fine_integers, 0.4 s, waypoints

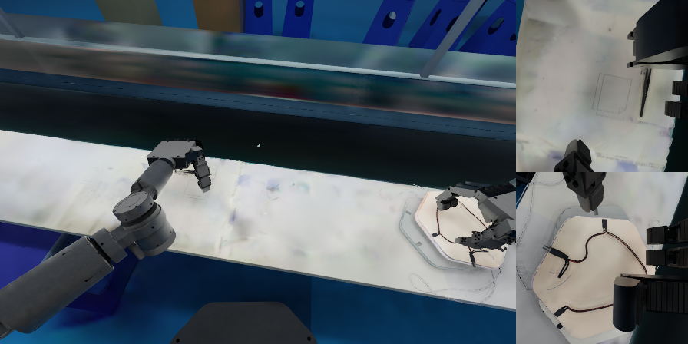R 431 -573 108, -3 20 -98, -95 31 9, 75, tips -61 -50 146, -80 -135 145, -56 -154 142, -5 -90 65. L 601 143 76, -31 -26 -91, 81 43 -40, 124, tips -62 49 146, -90 185 128, -72 216 121, -11 105 33. Camera 244 -41 623, 56 -1 -83, -1 -100 1
43140,-57320,10810,-17704,24698,2696,7452,-6099,-5034,14618,-8014,-13510,14454,-5606,-15399,14217,-544,-9023,6491,60077,14288,7612,-14879,-25369,5854,12382,-6200,4864,14636,-9039,18487,12802,-7153,21565,12109,-1088,10456,3258

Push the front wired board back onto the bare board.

44624,-61689,12028,-10320,28419,3745,9466,-6124,-4303,14893,-8668,-14575,14677,-6253,-16519,14391,-547,-9020,6475,60074,14287,7606,-14887,-25354,5830,12421,-6168,4881,14625,-9036,18482,12802,-7147,21555,12113,-1099,10457,3221
